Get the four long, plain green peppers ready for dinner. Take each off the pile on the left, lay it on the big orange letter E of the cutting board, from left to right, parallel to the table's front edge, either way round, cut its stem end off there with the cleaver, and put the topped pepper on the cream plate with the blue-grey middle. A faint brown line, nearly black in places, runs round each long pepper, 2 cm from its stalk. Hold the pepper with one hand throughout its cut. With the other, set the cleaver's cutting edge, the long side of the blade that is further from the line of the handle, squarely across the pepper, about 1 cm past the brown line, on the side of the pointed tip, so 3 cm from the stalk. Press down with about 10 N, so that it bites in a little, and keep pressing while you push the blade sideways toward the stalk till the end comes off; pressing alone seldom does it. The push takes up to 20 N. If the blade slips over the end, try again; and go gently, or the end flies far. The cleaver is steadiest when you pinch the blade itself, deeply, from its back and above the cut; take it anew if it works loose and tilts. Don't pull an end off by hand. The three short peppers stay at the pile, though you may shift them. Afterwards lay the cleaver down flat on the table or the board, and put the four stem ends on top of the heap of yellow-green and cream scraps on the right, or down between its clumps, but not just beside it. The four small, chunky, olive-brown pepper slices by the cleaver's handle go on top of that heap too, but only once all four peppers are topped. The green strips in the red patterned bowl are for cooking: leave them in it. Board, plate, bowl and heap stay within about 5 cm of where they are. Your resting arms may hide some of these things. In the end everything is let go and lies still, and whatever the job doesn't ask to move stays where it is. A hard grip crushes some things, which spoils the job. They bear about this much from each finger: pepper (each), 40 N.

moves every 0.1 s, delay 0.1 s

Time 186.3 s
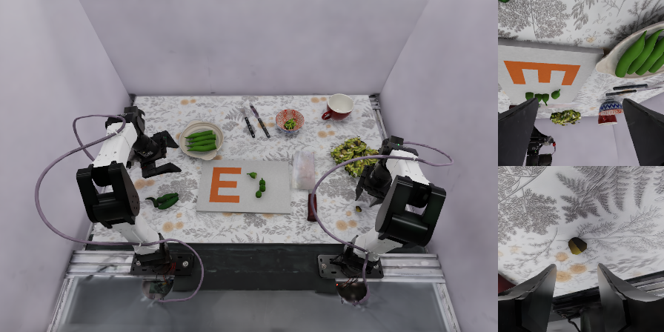C558 R596719351503600506587500450044 L431699385527595513479492598093

R498508494
R498507495
R499505496
R499503497
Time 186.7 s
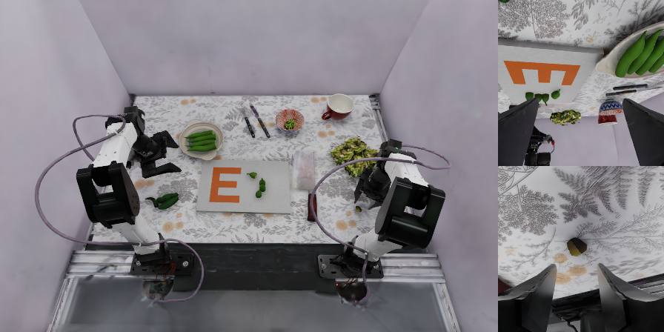C558 R595721350503600507587500450044 L431699385527595513479492598093

R500502498
R499501497
R499502497
R499501497
